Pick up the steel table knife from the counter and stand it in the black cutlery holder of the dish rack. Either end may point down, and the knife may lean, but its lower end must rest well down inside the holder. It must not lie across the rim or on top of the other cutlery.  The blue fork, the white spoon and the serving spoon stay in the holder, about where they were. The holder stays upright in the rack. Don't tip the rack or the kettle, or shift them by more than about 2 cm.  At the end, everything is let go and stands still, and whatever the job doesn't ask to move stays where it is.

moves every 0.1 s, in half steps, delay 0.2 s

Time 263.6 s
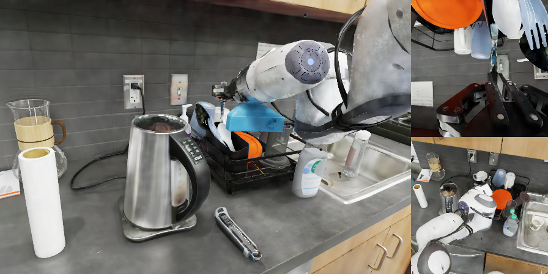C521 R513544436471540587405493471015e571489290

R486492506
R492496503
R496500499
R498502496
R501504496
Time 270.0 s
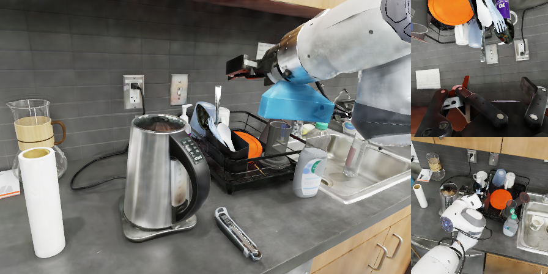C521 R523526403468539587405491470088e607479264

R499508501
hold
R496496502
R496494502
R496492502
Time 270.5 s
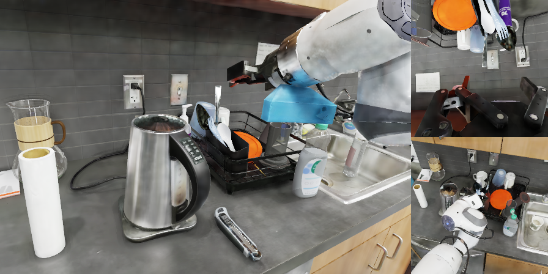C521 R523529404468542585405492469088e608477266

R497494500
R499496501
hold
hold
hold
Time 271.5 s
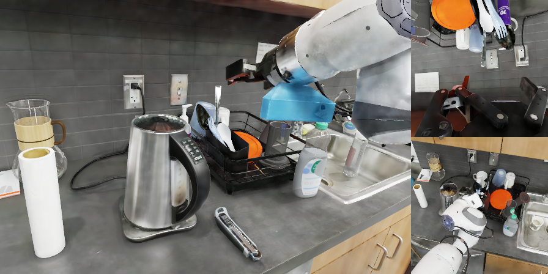C521 R522528404468542585405491469088e608476266

hold
hold
hold
hold
hold
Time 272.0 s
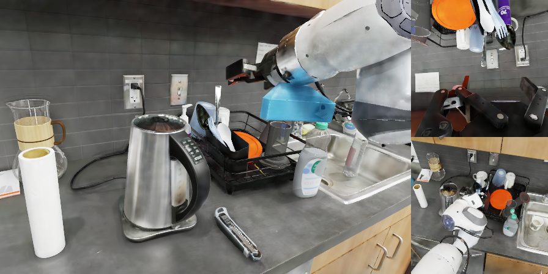C521 R522528404468542585405492469088e608476266

done
